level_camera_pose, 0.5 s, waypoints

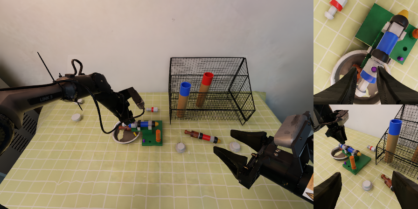R 171 310 159, -58 37 72, 78 3 62, 69. L -121 440 342, 31 94 16, 49 -1 -87, 25. Camera 548, -2 73 69, 100 2 0
R543578290442537572578503562069 L470610335531594516549499413025

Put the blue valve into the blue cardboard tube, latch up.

L470607337531593518550501413025
